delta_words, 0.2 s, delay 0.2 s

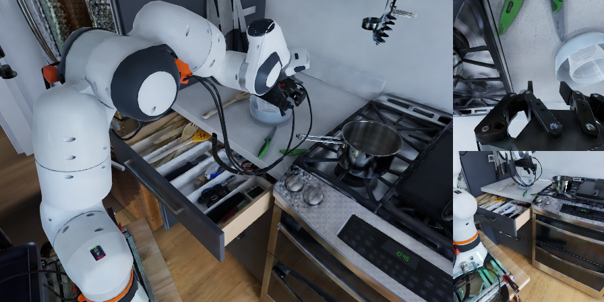R 217 553 885, 40 84 37, -67 -1 74, 49. Camera 720, 0 66 75, 100 1 0

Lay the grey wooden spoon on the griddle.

R left 61 down 28 away 39 tipnear 1 ccw 1 open 1
